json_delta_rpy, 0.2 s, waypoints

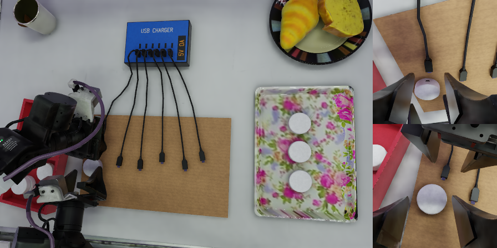R 250 177 48, 92 13 -37, 14 -99 0, 65. L 322 154 49, 24 -6 -97, -22 -98 1, 43. Camera 300 -206 705, 11 19 -98, 2 -98 -19

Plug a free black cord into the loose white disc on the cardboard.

{"right": {"position": {"x": 6.3, "y": 3.7, "z": -11.2}, "rotation": {"roll": -0.4, "pitch": 0.4, "yaw": 1.5}}, "left": {"position": {"x": 2.3, "y": 0.8, "z": -15.3}, "rotation": {"roll": 0.5, "pitch": 1.3, "yaw": 0.0}}}
